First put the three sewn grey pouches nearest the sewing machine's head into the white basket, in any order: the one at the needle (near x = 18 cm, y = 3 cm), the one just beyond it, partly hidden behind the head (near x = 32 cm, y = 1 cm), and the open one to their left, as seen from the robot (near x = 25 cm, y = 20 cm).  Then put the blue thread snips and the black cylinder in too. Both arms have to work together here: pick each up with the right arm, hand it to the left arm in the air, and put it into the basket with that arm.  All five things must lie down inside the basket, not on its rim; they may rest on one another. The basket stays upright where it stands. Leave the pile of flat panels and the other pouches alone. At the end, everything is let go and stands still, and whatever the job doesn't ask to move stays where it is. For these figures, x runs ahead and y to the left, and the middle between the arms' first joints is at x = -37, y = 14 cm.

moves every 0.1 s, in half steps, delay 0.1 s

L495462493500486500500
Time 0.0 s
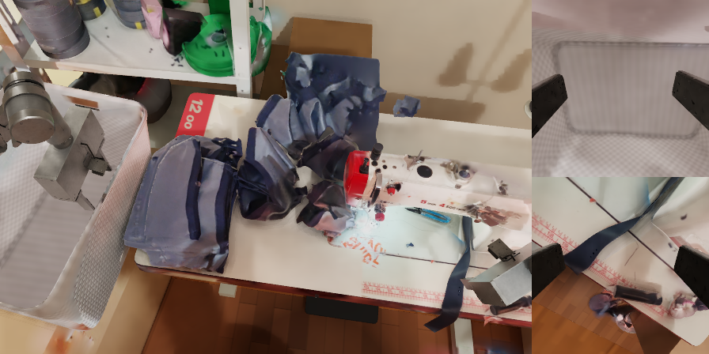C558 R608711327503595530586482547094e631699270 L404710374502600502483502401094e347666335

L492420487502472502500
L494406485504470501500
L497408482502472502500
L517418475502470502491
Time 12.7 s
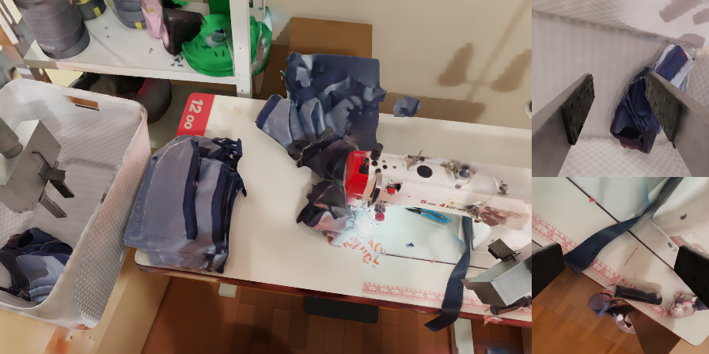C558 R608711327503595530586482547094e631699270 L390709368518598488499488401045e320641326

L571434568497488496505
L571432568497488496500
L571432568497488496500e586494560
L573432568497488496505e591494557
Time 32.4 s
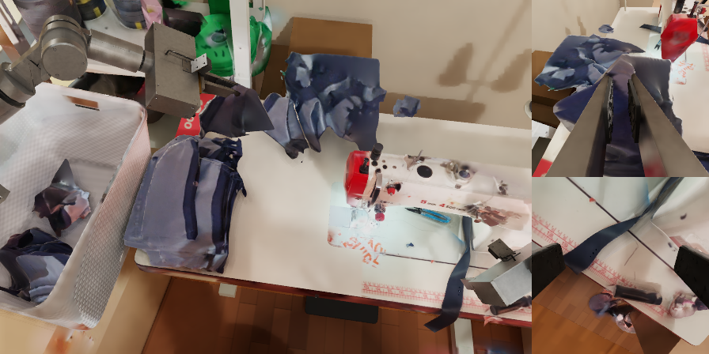C558 R608711327503595530586482547094e631699270 L479660402579558519518509402010e356646347

L409440485500480500492
L409440485502480502492
L409440485502480502492
L411438485502480500492e439478469
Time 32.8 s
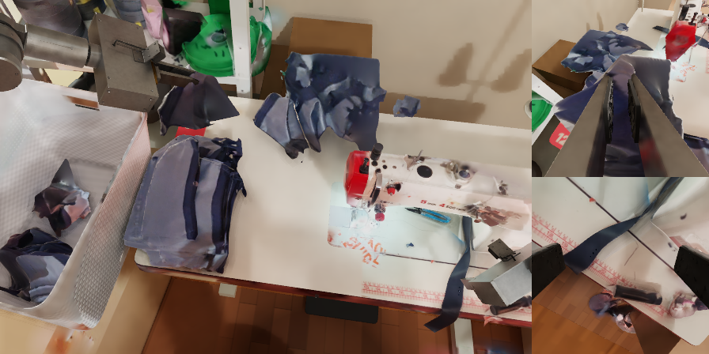C558 R608711327503595530586482547094e631699270 L460648398575558531532508406010e341641341

L411438485502480500492e443478468
L411440483500480500492
L411440483500480500492
L411438483502480500492
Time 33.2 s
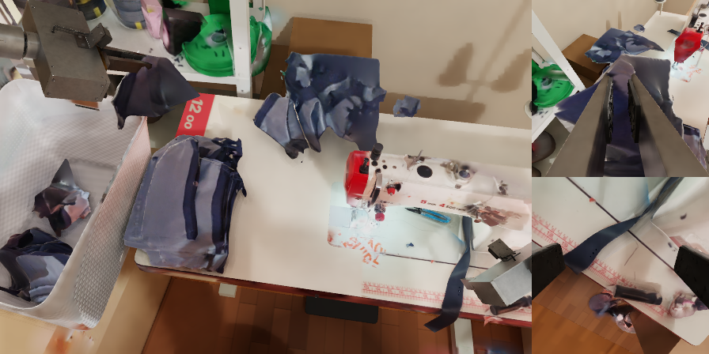C558 R608711327503595530586482547094e631699270 L441635395570558542547508412010e329635335

L446464492500490500492
L484490498
Le505508503
Le507510503
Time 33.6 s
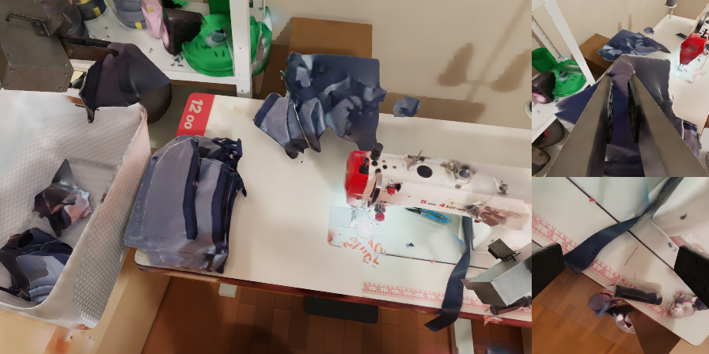C558 R608711327503595530586482547094e631699270 L434630394568558545551508414010e323631331

hold
hold
hold
L487512510500494500492e493500493
L450544534495478505492e468488472
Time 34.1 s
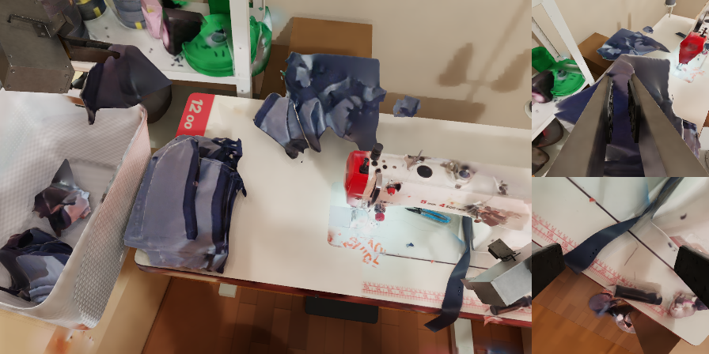C558 R608711327503595530586482547094e631699270 L433630395568557546552508415010e321630328

L400586559489462508492e439470446
L354616568487452510492e422456423
L322634555486446514492e418446409
L309632532488448516492e427438404
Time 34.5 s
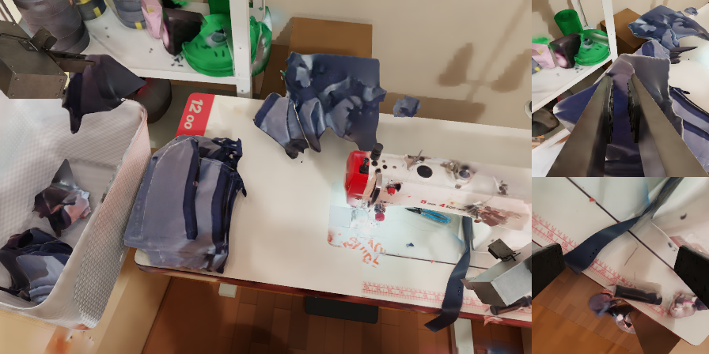C558 R608711327503595530586482547094e631699270 L406653407546566560577505436009e310623316

L317618509490458514492e440438408
L349594492491468509492e456448424
L403556488495480507492e477468451
L461522494499494504492e491488481
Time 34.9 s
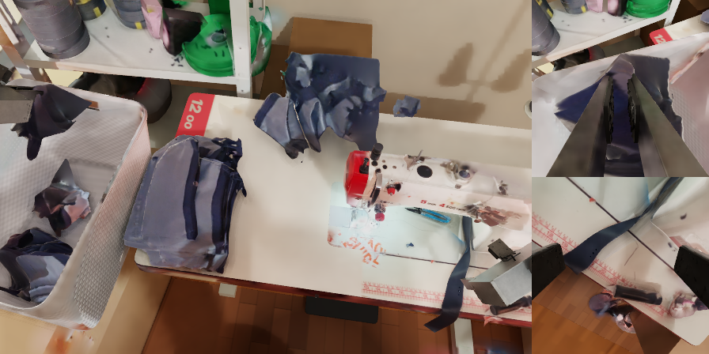C558 R608711327503595530586482547094e631699270 L374673407524573564590508457009e300614302

L494504499
hold
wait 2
L502508502e503506506
L509532507500498502492e507522517
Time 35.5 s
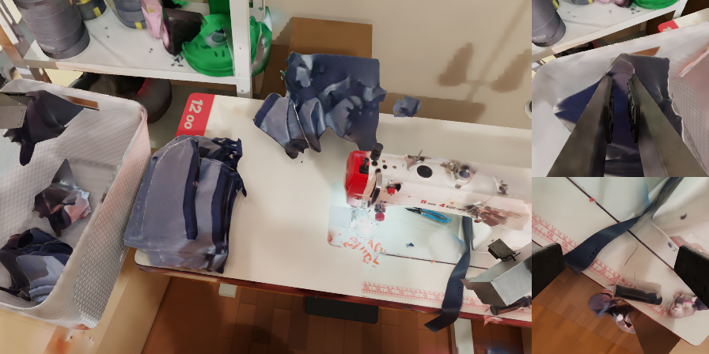C558 R608711327503595530586482547094e631699270 L374674407524573564590509457009e300614301

L520564511499498506492e515542532
L530590512499500508492e520562541
L542608508501500506492e525580543
L549618501501500506492e528594538
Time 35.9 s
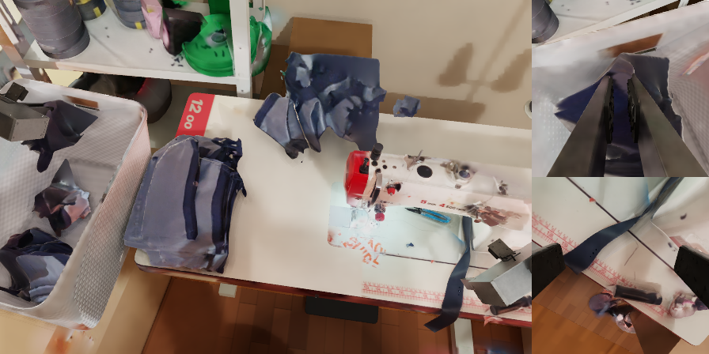C558 R608711327503595530586482547094e631699270 L380690409520573565590513458009e303625307

L556620494503502504492e533602531
L561614487504500499492e533604521
L558602481e532600511
L553584478504500497492e529588504
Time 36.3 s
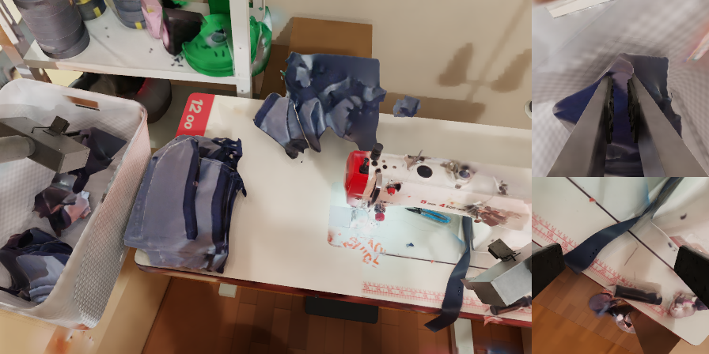C558 R608711327503595530586482547094e631699270 L392713407519572566589515458009e309644312

L541562480e522566497
L526536486502500498492e514540498
L511514494e506516499
hold
